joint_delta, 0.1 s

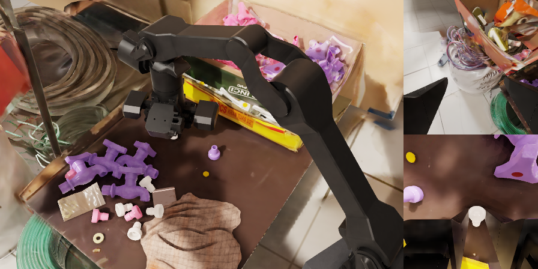R joints 17 136 112 -68 0 -119, 429 -173 18, -3 -1 -100, 69 72 -3, 21. L joints 0 70 75 -44 1 0, 352 308 298, 78 -1 -63, 0 -100 2, 86. Camera -49 43 655, 54 -32 -78, -51 -86 0

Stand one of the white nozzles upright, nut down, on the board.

R500494539452500500495
